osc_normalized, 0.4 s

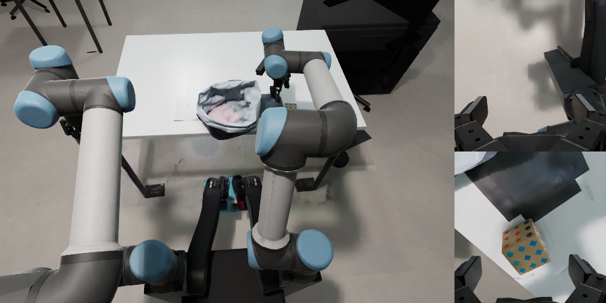R 661 -266 128, -8 -29 -95, 82 -56 10, 85. L 306 403 304, -15 2 -99, -24 -97 2, 85. Camera -170 33 970, 54 -3 -84, -6 -100 0

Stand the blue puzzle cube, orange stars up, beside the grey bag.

[-0.043, -0.082, -0.100, 0.109, 0.039, 0.368, -1.00, 0.000, 0.000, 0.000, 0.000, 0.000, 0.000, -1.00]
